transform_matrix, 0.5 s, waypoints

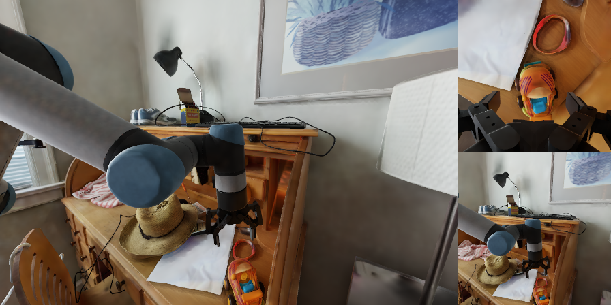R 492 -533 134, 6 -6 -100, 64 -76 8, 85. Camera 196 -695 436, 83 52 -19, 53 -85 1
matrix: 0.765 0.641 0.055 0.492 0.643 -0.763 -0.061 -0.533 0.003 0.082 -0.997 0.134; gripper: 0.085

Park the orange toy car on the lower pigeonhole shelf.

matrix: 0.718 0.693 0.057 0.483 0.696 -0.716 -0.062 -0.560 -0.002 0.084 -0.996 0.107
